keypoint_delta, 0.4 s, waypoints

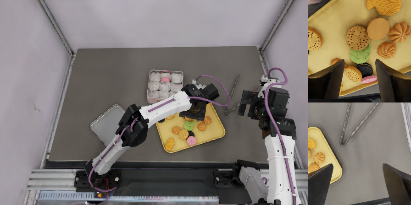R 368 766 397, 15 66 73, 98 0 -20, 87. L 136 895 425, 8 94 32, 97 0 -23, 56. Camera 965, -4 87 49, 100 4 0

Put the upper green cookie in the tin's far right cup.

L500522484505489531495488527
